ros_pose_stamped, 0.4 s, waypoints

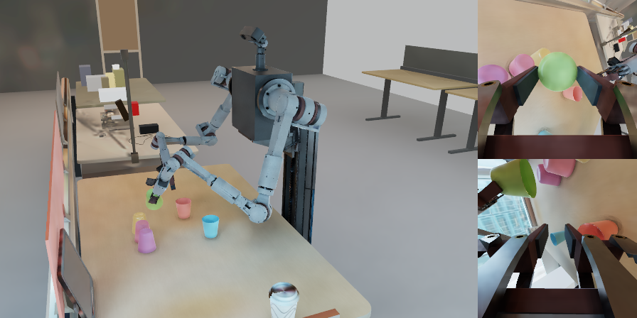R 437 -123 170, 3 86 -51, -18 -50 -85, 27. L 554 43 210, 14 -72 -68, -46 -65 60, 57. Base. Head 0 50. Camera 807 1665 956, -34 -87 -34, -93 37 0
right_pose: {position: {x: 0.4365, y: -0.1229, z: 0.1699}, orientation: {x: -0.865, y: 0.085, z: 0.034, w: 0.494}}
right_gripper: {position: 0.0268}
left_pose: {position: {x: 0.5541, y: 0.0426, z: 0.2100}, orientation: {x: 0.896, y: -0.189, z: 0.157, w: 0.370}}
left_gripper: {position: 0.0567}
base: {forward: 0.0000, left: 0.0000, turn_left: 0.000}
head: {pan: 0.000, tilt: 0.874}

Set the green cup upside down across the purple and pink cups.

right_pose: {position: {x: 0.4177, y: -0.1339, z: 0.1495}, orientation: {x: -0.930, y: 0.087, z: 0.020, w: 0.357}}
right_gripper: {position: 0.0282}
left_pose: {position: {x: 0.5775, y: 0.0547, z: 0.2025}, orientation: {x: 0.918, y: -0.271, z: 0.159, w: 0.241}}
left_gripper: {position: 0.0153}
base: {forward: -0.0001, left: 0.0000, turn_left: 0.000}
head: {pan: 0.000, tilt: 0.871}
